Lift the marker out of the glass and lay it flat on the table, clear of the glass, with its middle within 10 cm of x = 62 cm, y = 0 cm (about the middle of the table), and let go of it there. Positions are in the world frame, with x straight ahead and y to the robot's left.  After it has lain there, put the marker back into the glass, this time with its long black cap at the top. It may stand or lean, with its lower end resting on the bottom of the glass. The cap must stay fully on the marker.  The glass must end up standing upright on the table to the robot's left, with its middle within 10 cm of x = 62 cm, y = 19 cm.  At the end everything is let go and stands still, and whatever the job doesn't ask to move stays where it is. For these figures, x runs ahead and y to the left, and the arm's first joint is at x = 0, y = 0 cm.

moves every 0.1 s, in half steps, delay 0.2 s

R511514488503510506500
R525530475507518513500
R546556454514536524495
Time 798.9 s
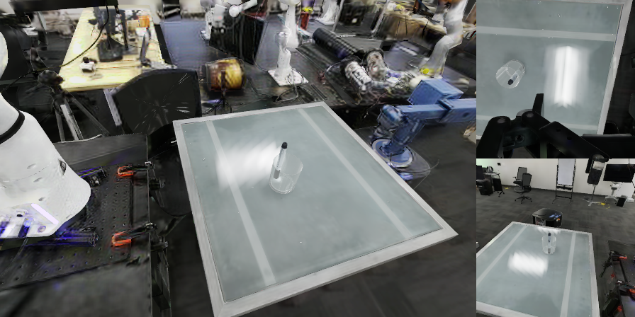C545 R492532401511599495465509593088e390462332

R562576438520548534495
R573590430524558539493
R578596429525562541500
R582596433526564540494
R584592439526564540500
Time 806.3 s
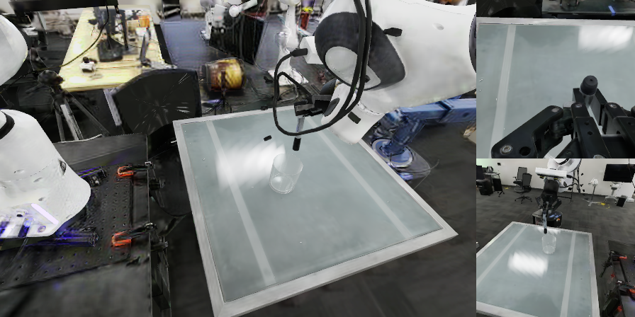C545 R545578371482576562595498530015e450478333

R529558530434504484490
R534584526434504482490
R537598525434504482490
R539606524435504480490
R544610524435504480490
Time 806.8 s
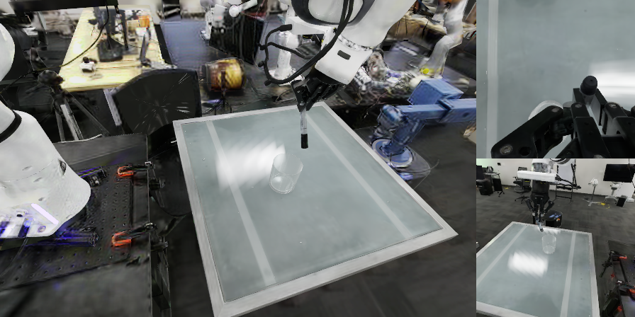C545 R548584379491595531595499531015e445476342

R546608525435504480490
R548606524436504479490
R556602526435502478490
R561602529436502476490
R566608534434502475490
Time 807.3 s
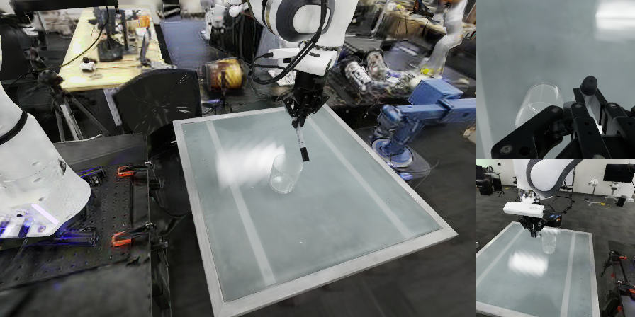C545 R550604385502599489595502531015e449484358

R568614535434502475490
R561614527439502478490
R554608518444502481490
R548592508459502484490
R543574501470500488490
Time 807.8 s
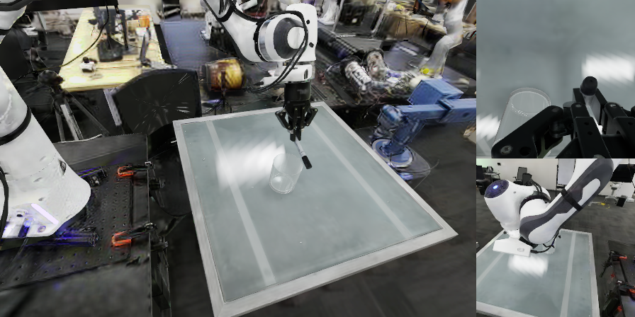C545 R554621390512590459595501530015e453498375

R539556496480500491490
R531542494485502494490
R525526496489502494490
R519516499491502495490
R516508500490502497490
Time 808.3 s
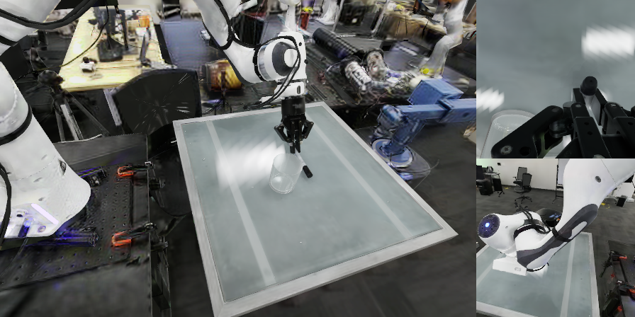C545 R558634391516584448595500530015e456512383

R516506500492500498490
R514508499492500498490
R513510498492500498490
R512510500493502496490
R508510502
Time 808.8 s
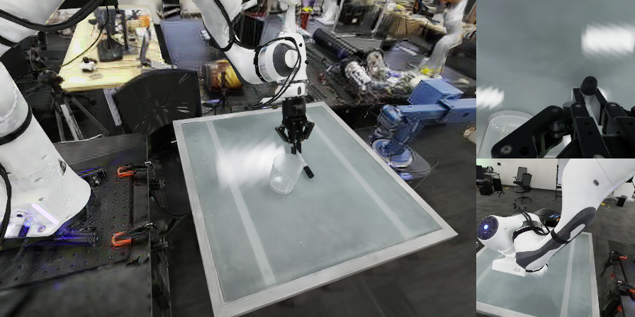C545 R559634391517583446595500530015e457514384

R507506504
R503502504
hold
R497496501
R496496500
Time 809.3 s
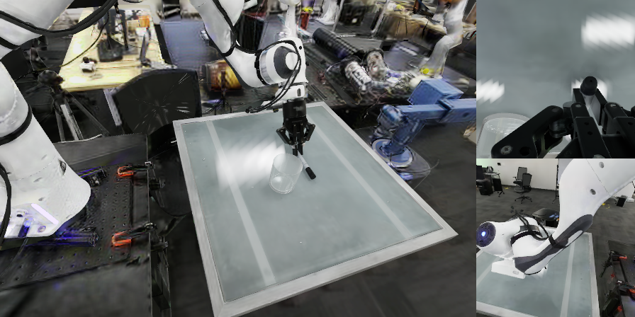C545 R560636391518581444595499530015e458517384

R495498502
R493498501
R495496502
R496496500
R496496498
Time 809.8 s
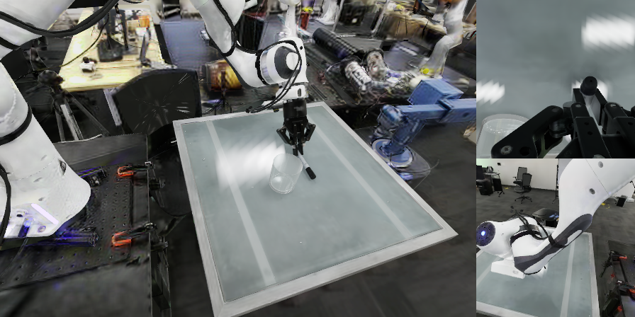C545 R560636391518581444596499530015e458517384

R496496498
R496496498
R495498497
R495498497
R495500497
R496500498
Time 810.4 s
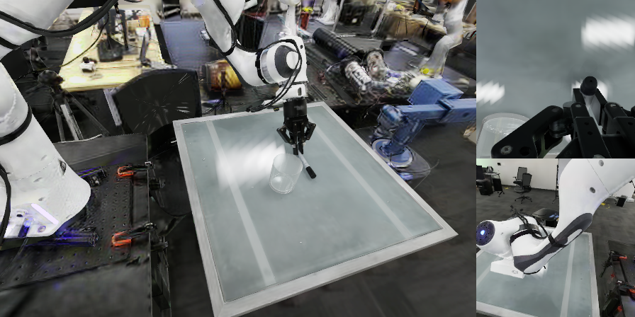C545 R560635391518581445596499529015e458517384

R498500499501498503527
R498500499502498501527
R500500500502498501527
R502500501500498500519
R504478502508498502510
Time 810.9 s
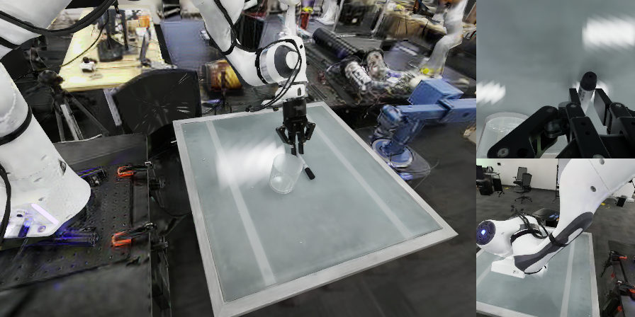C545 R560635391517581445596500529032e458516383

R503454504513498505500
R491414491527498508500
R480380478539498512500
R453374449550498516500
R428378424554498518500
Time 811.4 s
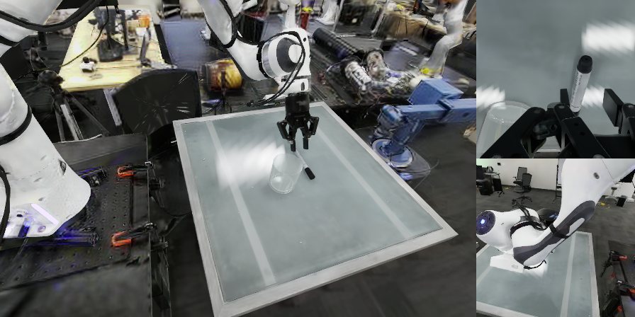C545 R560626390516585450596499530042e456507378

R404404401557498517500
R387426390557500517500
R382460387555500516500
R385482386554500514500
R407498408545500509500
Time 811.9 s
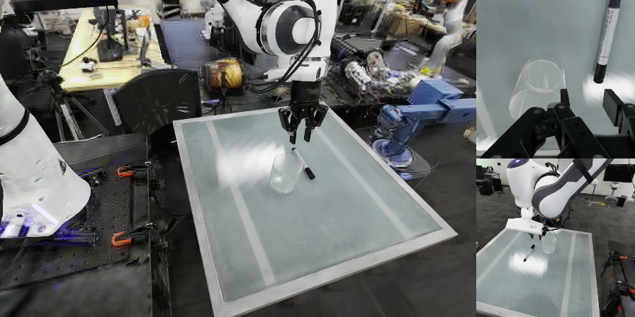C545 R548608372505597478596502529042e448483358

R430508427537500504500
R462506461522502501500
R487504486514502499500
R505502503509502496500
R515502506507502495500
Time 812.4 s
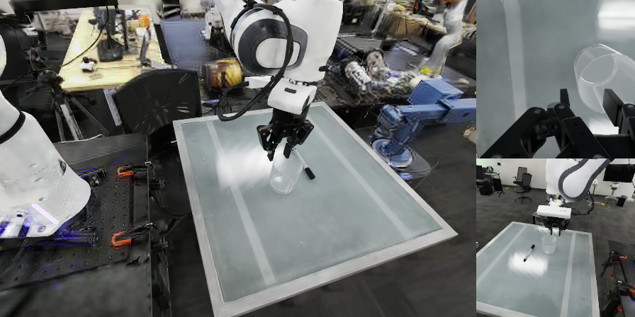C545 R533608358498600496595503531042e440473344

R518502501507504495500
R520502497507504495500
R517502494505504496500
R513502493
R507504495
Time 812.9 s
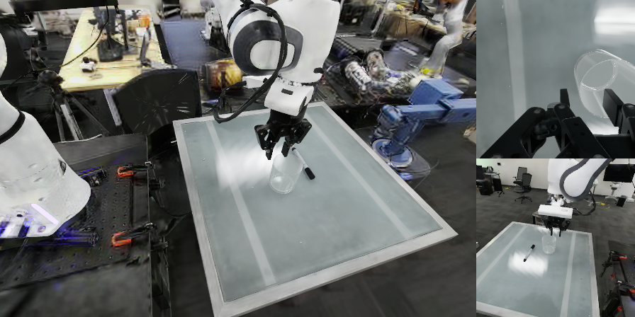C545 R534608359500600500595500530042e440472344

R505504498
R503506499
R503506499
R502504501
R504502502
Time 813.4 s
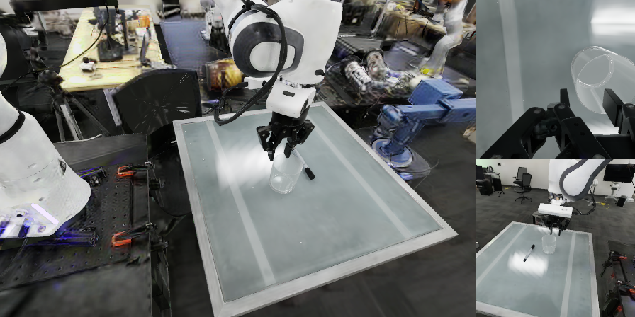C545 R534608358501600500596499529042e440472343

R503500504
R503500504
R504498502
hold
hold
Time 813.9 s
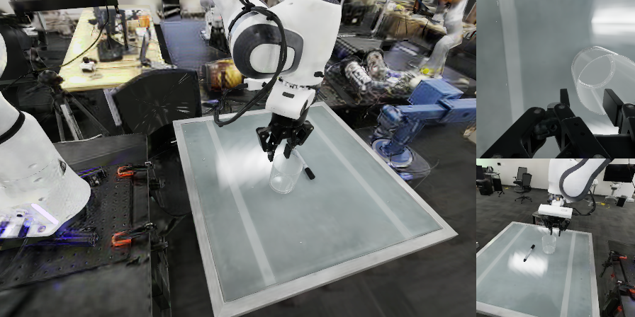C545 R534608358501600500595499530042e440473344

hold
hold
hold
hold
hold
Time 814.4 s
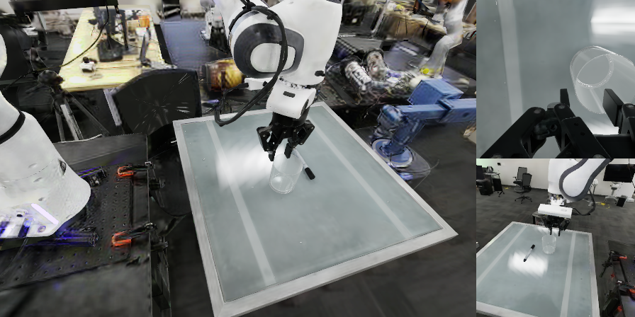C545 R535608358501600500595499530042e441473344

hold
R497518501
R496536500
R496556500
R496572498
R496572500
R495566502
R495544504
R497522505
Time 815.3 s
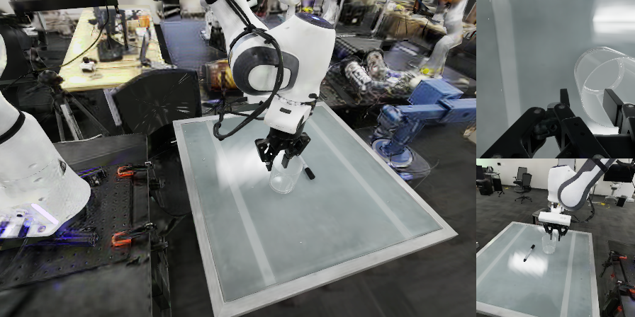C545 R534619357500600499596500529042e446477346

R499506506
R501498507
R501496507
R499496506
R499496502
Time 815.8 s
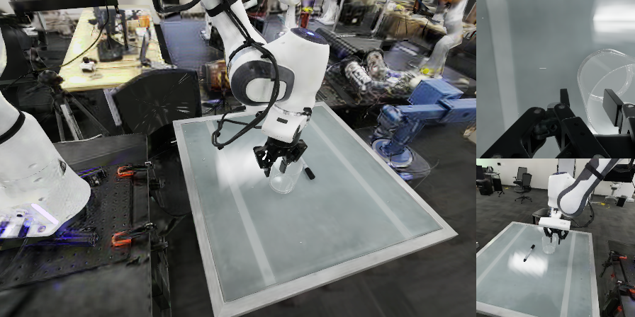C545 R534622358500600499596500529042e448479347

R496496498
R497496496
R496496498
R496496500
R495496502
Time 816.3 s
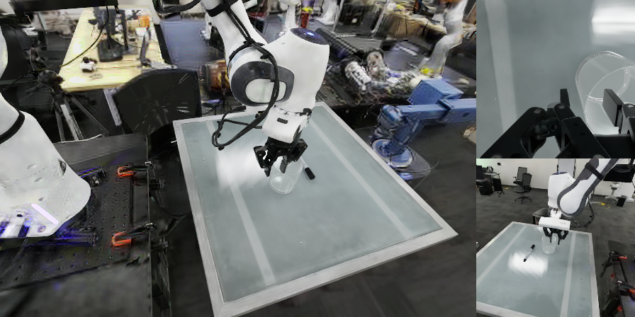C545 R535622358501600500596499530042e448479347

R495498502
R494500499
R494500499
R494500499
hold
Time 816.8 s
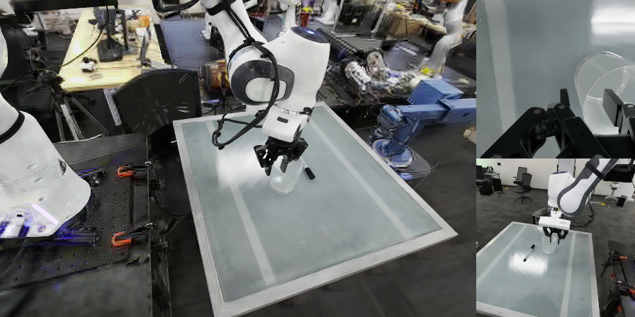C545 R534622358501600500595499530042e448478347

hold
hold
hold
hold
R500500500500500500460
R500500500500500500460
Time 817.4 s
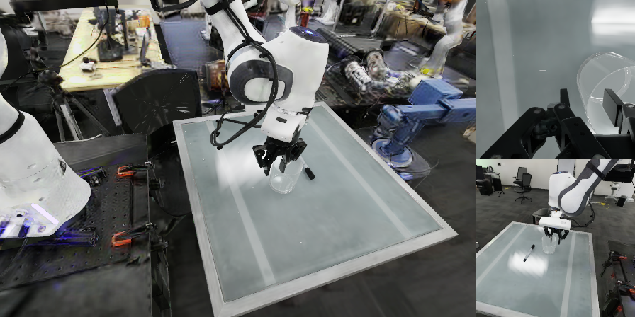C545 R534622358501600500595499530042e448478346

R500500500500500500460
R500502500500500500470
R500502500500500500479
R500502500500500500488
R500502500499500502495
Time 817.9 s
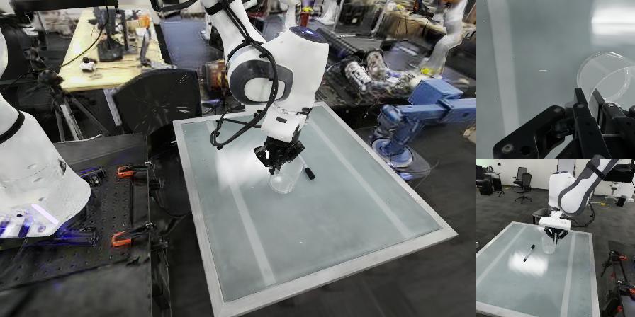C545 R534622358501600500595499530005e447478346

R500504500499500502495
R500488500499500502495
R500472500
R500460500
R498448499
R499454497
R499464497
R498476495
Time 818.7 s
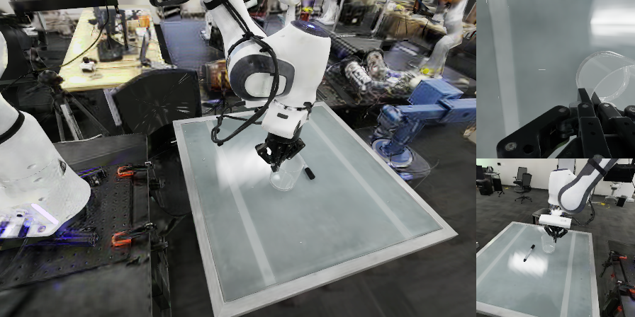C545 R534618359501600501596499530004e446477346

R497486494
R498488492
R498488492
R499488493
R500490496
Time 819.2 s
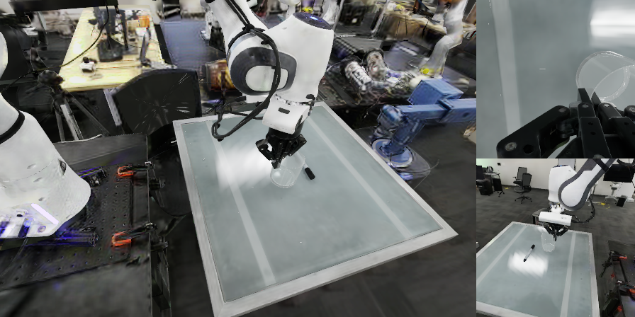C545 R534616358500600501595499530004e444476345

R501494498
hold
hold
hold
hold
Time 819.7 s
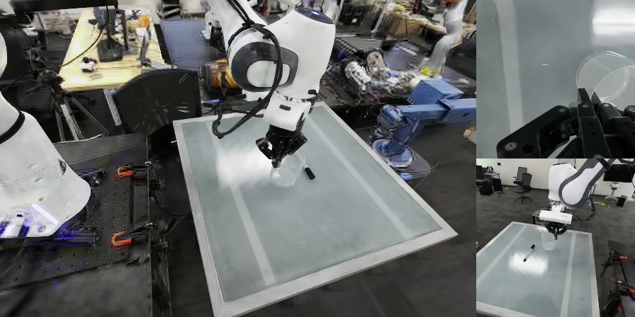C545 R534615358500600500595500530004e444475345

hold
hold
R499498522
R496494545
R491490586
R488484621
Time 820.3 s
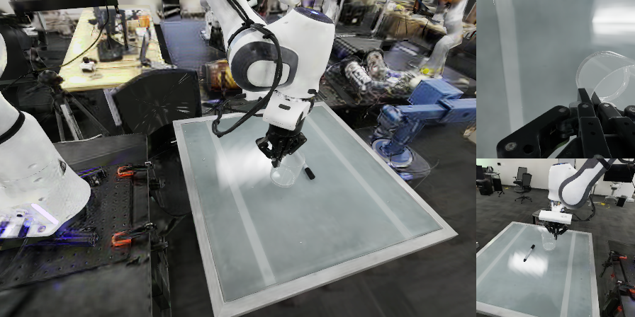C545 R533615359500600500596500529004e443475346

R486484645
R487486657
R488494658
R490500654
R495508655
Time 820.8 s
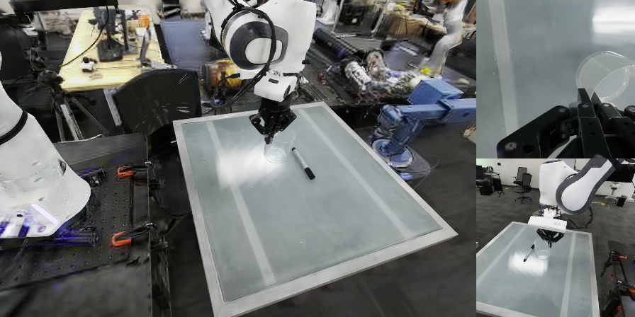C545 R529612385501600500595500530004e441475353

R497514654
R499526643
R501538631
R509554587
R514566549
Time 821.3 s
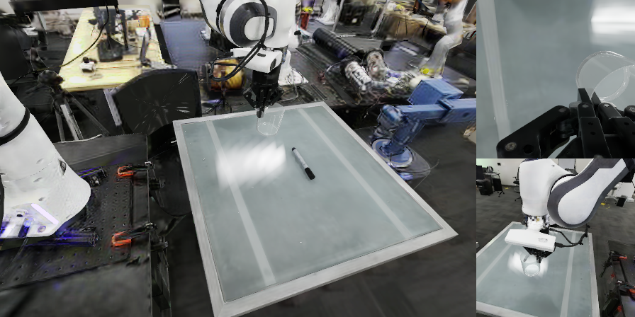C545 R525611412501600500595499530004e441479361

R516564520
R519558511
R519540511
R520526513
R520516513505500496495
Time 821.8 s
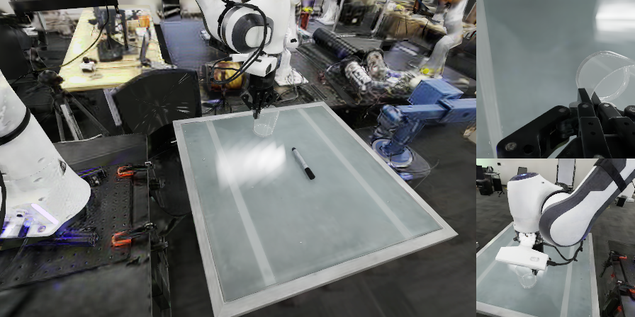C545 R524619416499600498595502530004e444484366

R518512512506500497495
R518512512506500497495
R513512509
R509512509
R502508508
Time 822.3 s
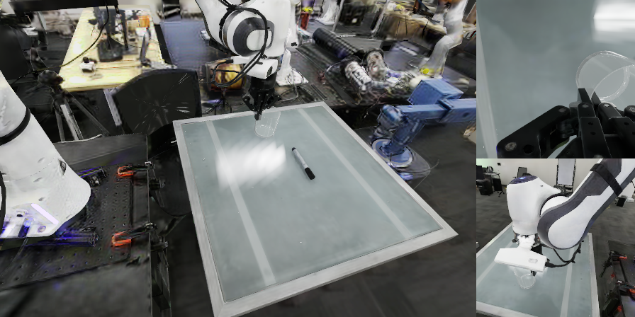C545 R526621417500600499596500530004e446485367

R499504506
R496502503
R496502500
R496502500
R496502500
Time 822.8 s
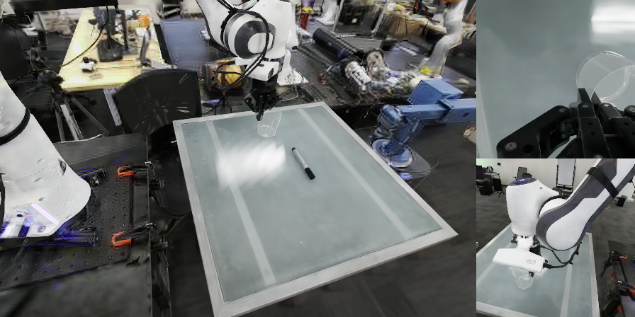C545 R527622418501600500596499530004e447486367

R496502500
R496502498
R496502498
R496502498
R496502498
R496502498
R496502498497500501537
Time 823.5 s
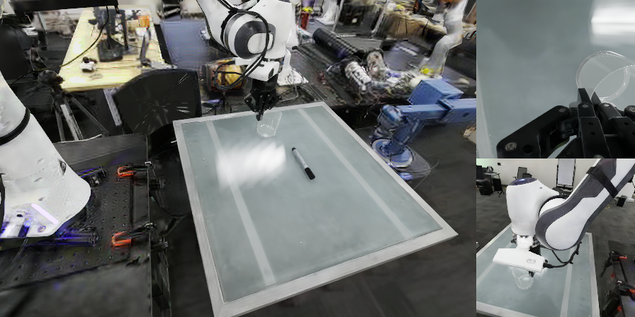C545 R527622418501600500595499530004e447486367

R496502498497502501537
R496502498497502501537
R498498499498502499528
R500470500500502500519
R500444500500502500511
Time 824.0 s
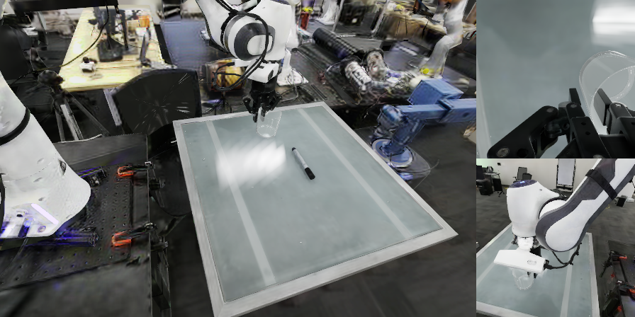C545 R527623418500600500595500530031e447486367

R514418483506502501500
R526396462510502503500
R552422422521500507500
R571454391528500511500
R584488373534500512500
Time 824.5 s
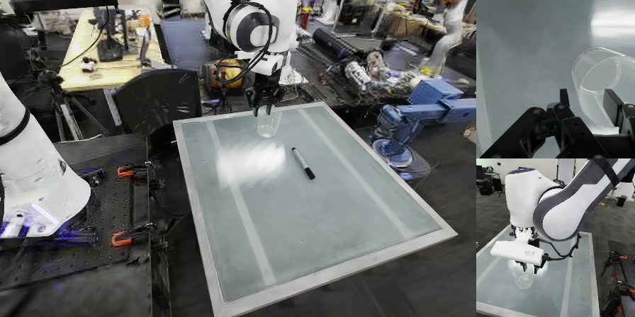C545 R531613416500600505596499529042e447484362

R588512368538500514500
R589524380538498514500
R594532392541498513500
R596544400541496513500
R600552405541496513500
